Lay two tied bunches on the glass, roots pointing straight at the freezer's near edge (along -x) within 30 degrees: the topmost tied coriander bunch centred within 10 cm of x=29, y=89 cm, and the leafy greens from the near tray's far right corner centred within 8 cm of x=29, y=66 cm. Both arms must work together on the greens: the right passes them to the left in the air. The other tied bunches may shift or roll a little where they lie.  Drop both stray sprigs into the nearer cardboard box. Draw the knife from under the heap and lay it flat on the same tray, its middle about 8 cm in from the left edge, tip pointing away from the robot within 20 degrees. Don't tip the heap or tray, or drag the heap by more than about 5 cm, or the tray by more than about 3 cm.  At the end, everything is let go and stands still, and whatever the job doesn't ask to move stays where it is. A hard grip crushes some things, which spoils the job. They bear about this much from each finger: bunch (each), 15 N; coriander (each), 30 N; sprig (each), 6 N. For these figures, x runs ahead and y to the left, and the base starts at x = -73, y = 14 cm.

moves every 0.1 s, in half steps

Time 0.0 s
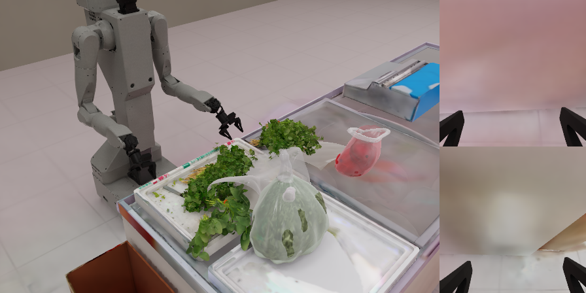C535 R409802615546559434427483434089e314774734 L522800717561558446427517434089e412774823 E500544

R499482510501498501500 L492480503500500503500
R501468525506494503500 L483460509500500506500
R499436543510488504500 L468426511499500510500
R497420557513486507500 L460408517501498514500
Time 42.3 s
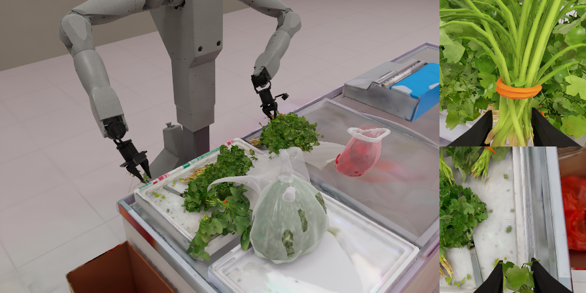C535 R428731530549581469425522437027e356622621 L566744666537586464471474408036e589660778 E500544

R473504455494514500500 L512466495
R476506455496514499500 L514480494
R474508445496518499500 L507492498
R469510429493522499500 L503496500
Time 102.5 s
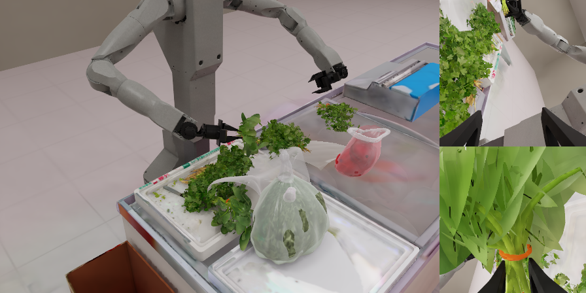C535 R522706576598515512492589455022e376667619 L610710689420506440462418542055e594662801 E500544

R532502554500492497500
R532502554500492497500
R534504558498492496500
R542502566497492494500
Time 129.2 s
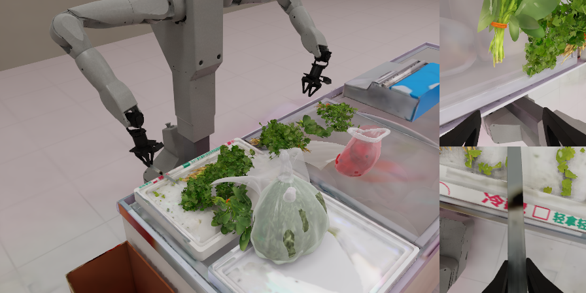C535 R423749582524596486449501414018e343622630 L612733713463581455430444455057e592639826 E500544

R563404517494486492490
R575418526493488493490
R575450537494492495490
R578472542498496493490
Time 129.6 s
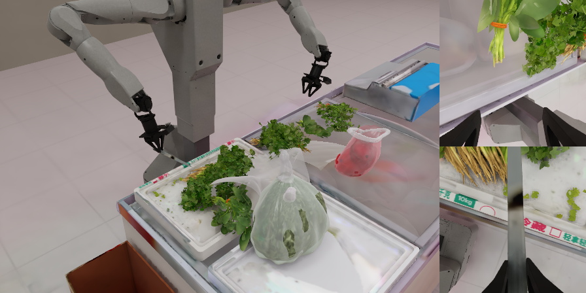C535 R435735587529594484454499411018e342617631 L612733713463581455430444455057e592639826 E500544

R574480535498498493490
R550484519497496494490
R552484518497498494490
R559486528497500494490
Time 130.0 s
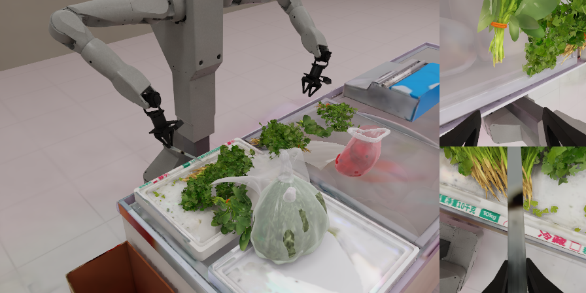C535 R445734592532593483454499411018e343620629 L612733713463581455430444455057e592639826 E500544

R573484533495498493490
R558488529498496493490
R555492526
R559494527498502496490
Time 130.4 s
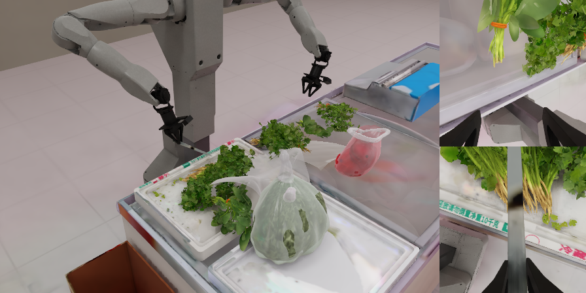C535 R454733598534592482455499411018e346625627 L612733713463581455430444455057e592639826 E500544

R572490534495502493490
R558492532498498493490
R555496532500500494490
R559498527497502494490
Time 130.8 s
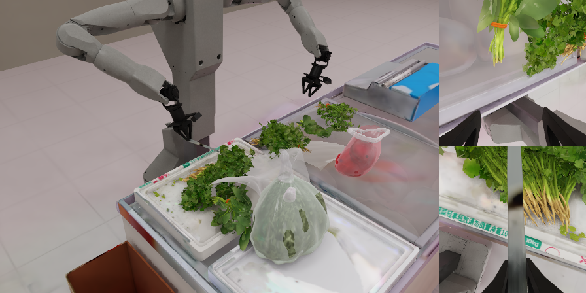C535 R464733604536591479453498412018e349632625 L612733713463581455430444455057e592639826 E500544

R572498537497502494490
R558496535501500493490
R556496533500500494490
R558500529497504494490
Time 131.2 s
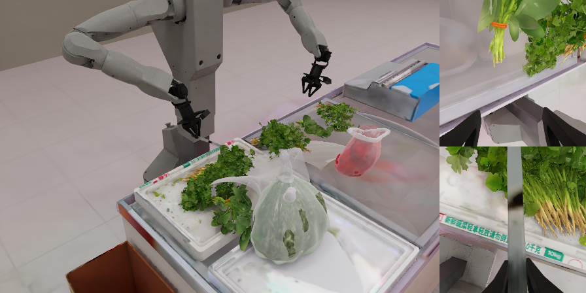C535 R473734610537590478451498413018e354640622 L612733713463581455430444455057e592639826 E500544

R568502536495506493490
R558500535501500493490
R552502535501500496490
R554504533497504497490
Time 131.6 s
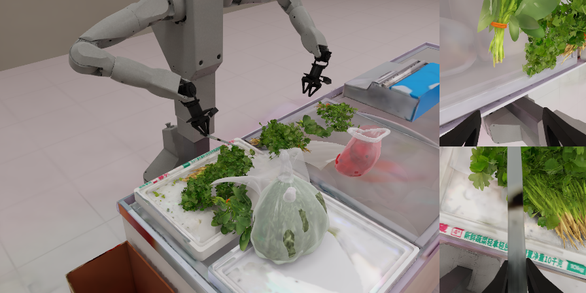C535 R483735616539589475449498414018e360649620 L612733713463581455430444455057e592639826 E500544

R567508540496506496490e557552482
R555502538501500493490e543534486
R556500530500500494490
R566498517494506495490
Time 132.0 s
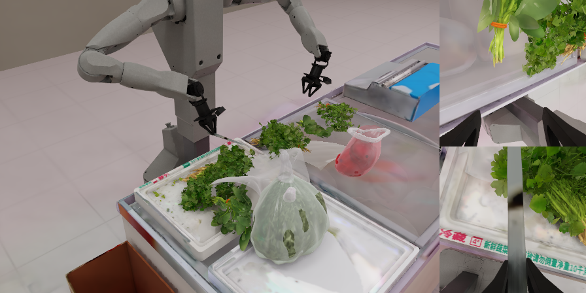C535 R492737622540588473446498416018e368657619 L612733713463581455430444455057e592639826 E500544

R573506530495506493490
R579522541500506492490
R572532528498510493490
R560536517498510496490
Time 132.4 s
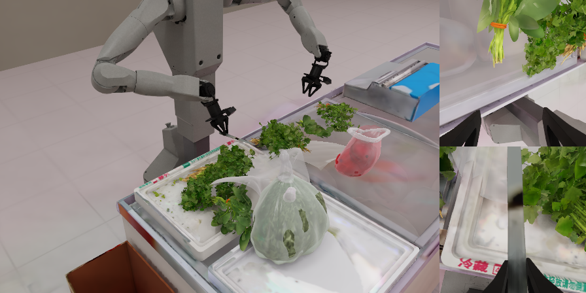C535 R505741626542585468441499420018e380669619 L612733713463581455430444455057e592639825 E500544

R554544515500510497490e561546502
R553552508497510497490e562544503
R545540498497508497490
R545536493499508499490
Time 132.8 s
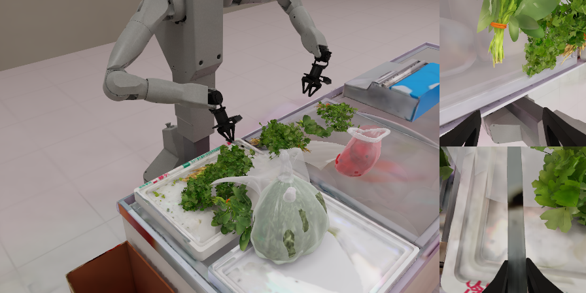C535 R512752629540585466436500423018e390678620 L612733713463581455430444455057e592639825 E500544

R541542491500510500490
R528554485500508503490
R522552491503504503490
R513544495504502501490
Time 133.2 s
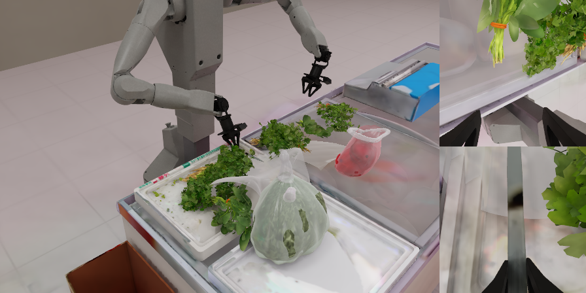C535 R517761626537586465432499427018e396683622 L612733713463581455430444455057e592639825 E500544

R508536494503502503490
R505530494e518502498
R510524498e518500495
R508510500500500500514
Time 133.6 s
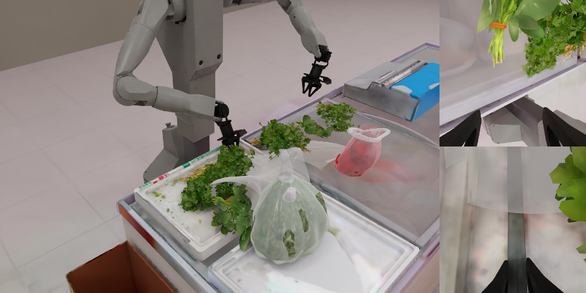C535 R517768626535587465431499427018e398684622 L612733713463581455430444455057e592639825 E500544

R511498497500500497514
R508496497499500499512
R507496498
R506496497
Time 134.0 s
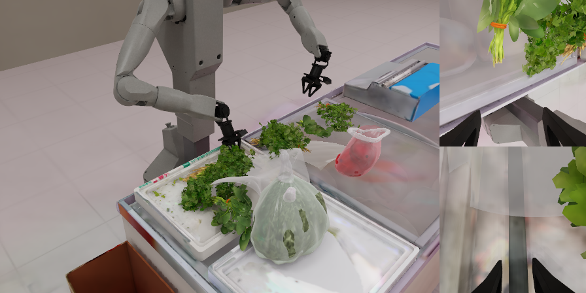C535 R517768626536587465431499428029e398684622 L612733713463581455430444455057e592639825 E500544

R506496497
R504496498
R499478504
R493458513
R485428525501496499500
R485432519
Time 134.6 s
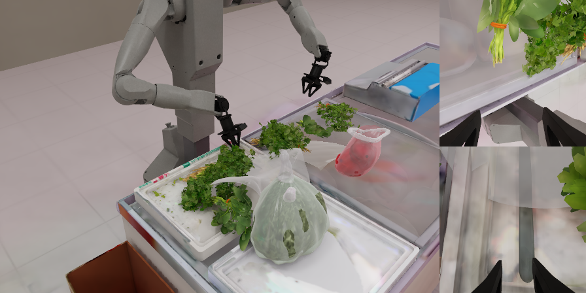C535 R517760630537587467432500426029e397682620 L612733713463581455430444455057e592639825 E500544

R482436508500498500500
R477424501499488501500e495408441
R465400508502476504500e470400447
R465390503500472503500e455408461
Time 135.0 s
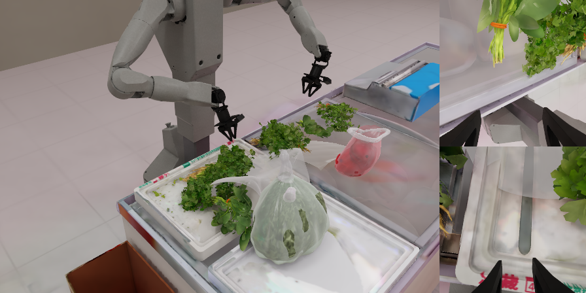C535 R512749634538588472440500420029e395671614 L612733713463581455430444455057e592639826 E500544

R467408491499476501500e451424474
R481454488499488501500
R490490493
R495504509
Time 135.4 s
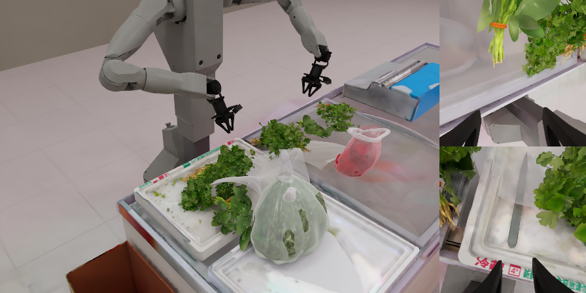C535 R510739631540588473446499416029e390662610 L612733713463581455430444455057e592639826 E500544

R496502507
R496500504
R497502503
hold
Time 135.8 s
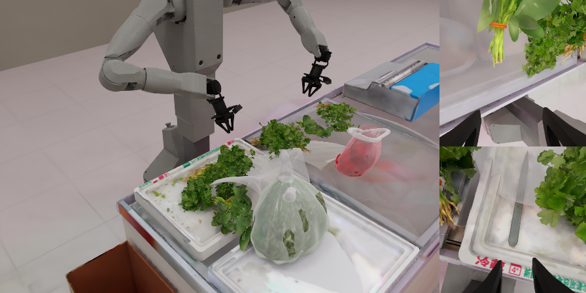C535 R510739631540588473446499416029e390662610 L612733713463581455430444455057e592639826 E500544

hold
hold
hold
hold
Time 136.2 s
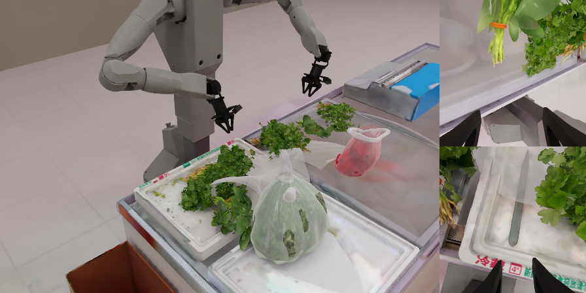C535 R509740631540588473446499416029e389662611 L612733713463581455430444455057e592639826 E500544

hold
hold
hold
hold
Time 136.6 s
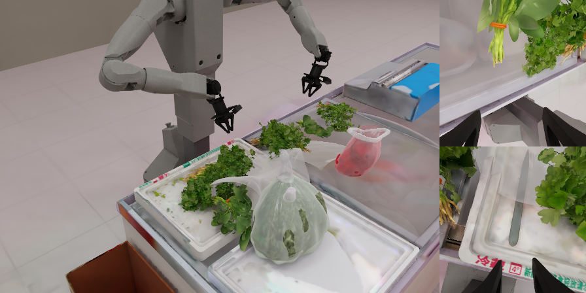C535 R509740631540588474446499416029e389662611 L612733713463581455430444455057e592639826 E500544

done
